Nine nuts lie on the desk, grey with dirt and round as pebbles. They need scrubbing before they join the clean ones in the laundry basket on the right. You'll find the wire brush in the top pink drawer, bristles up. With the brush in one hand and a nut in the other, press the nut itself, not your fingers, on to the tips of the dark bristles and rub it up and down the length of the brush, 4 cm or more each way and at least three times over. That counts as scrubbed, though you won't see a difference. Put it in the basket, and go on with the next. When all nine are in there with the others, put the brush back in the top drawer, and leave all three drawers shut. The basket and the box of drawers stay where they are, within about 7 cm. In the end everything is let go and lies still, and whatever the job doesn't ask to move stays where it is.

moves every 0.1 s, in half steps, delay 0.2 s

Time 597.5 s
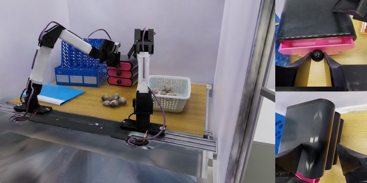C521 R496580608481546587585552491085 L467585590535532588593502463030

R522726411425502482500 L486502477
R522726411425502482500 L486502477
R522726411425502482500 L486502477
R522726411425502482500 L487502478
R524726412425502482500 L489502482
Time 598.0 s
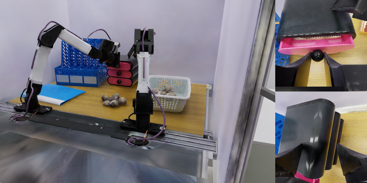C521 R496580608481546587585552491085 L467585588535532588593502463030

R524726412425502482500 L491502492
R522726411425502482500 L494502498
R521726412425502482500 L494502500
R521726412425502482500
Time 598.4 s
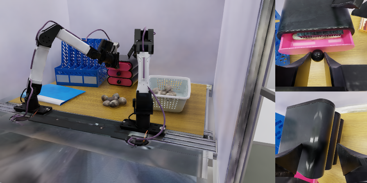C521 R496580608481546587585552491085 L466585586535532588593501463030

R522726411425502482500
R522726411425502482500 L490502481499498502490
R522726411425502482500 L482500463500496500490
R524726412425502482500 L470504437
R522726411425502482500 L464504423500492500490
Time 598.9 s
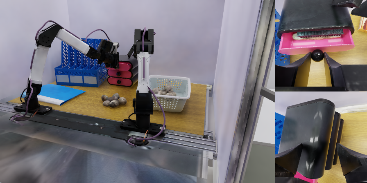C521 R496580608481546587585552491085 L466585585535532588593501462030

R524726412425502482500 L465506424500494500490
R524726412425502482500 L470506431500494500490
R524726412425502482500 L478506449
R522726411425502482500 L485506463500498503490
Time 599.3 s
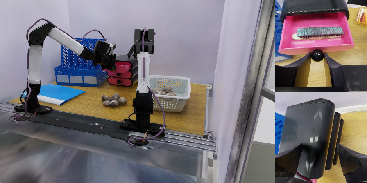C521 R496580608481546587585552491085 L461585572536532588592501462030

R522726411425502482500 L492506482
R524726412425502482500 L495506493
R524726412425502482500 L498506499500496503527
R522726411425502482500 L499506502500498503527
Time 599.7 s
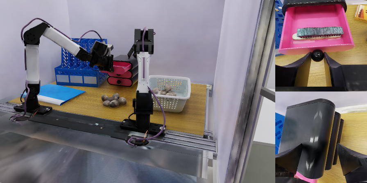C521 R496580608481546587585552491085 L459585566536532588592501462030

R522726411425502482500 L497506500500498503526
R524726412425502482500
R524726412425502482500
R522726411425502482500
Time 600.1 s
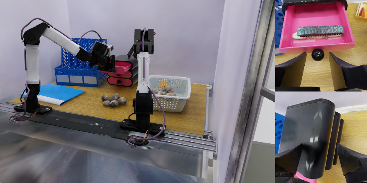C521 R496580608481546587585552491085 L458586565536533587592502462056

R522726411425502482500
R512668444447500488500 L501498469486502477500
R501612474468500494500 L497494436470508455500
R499564489483500498500 L471482411454516434508
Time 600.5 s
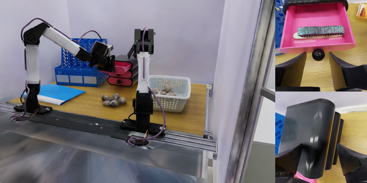C521 R496580608481546587585552491085 L458586565535533588593502463056

R496518502494500500500 L452460403448524417508
R496494499495496496500 L425452419442528412506
R493470496495494493500 L408456435439530412500
R488460484498474477500 L397466447436532415500
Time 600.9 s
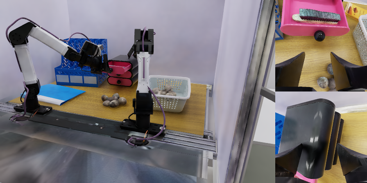C521 R496580608481546587585552491085 L451584553549537579587471459064

R481456473506454463500 L395470440435538416500
R470456455512432450500 L398466432438546416500
R458450439516418442500 L397458426441550416500
R444430427526406449461 L393452428448552420500
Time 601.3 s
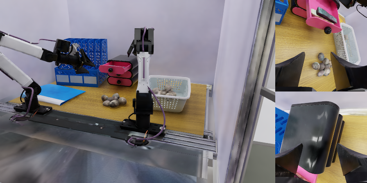C521 R495576606476548585590544500085 L428578550567529568563428469064

R431410418536400459461 L387450428452554421500
R415420402538394472473 L383458443458544429500
R403438392534392482500 L377464456464536434500
R400464383529392485500 L396476470472524447500
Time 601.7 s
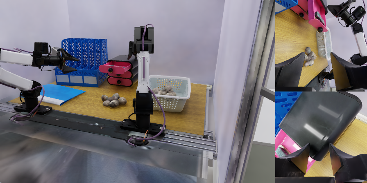C521 R488573598454549574589524539046 L409572549578514561530406484064

R400488378523392489500 L425494480478516462500
R415508388519402490500 L475492470490522481500
R427512399518412492500 L501486469502522491500
R450508432515436495500 L505482476508518499500
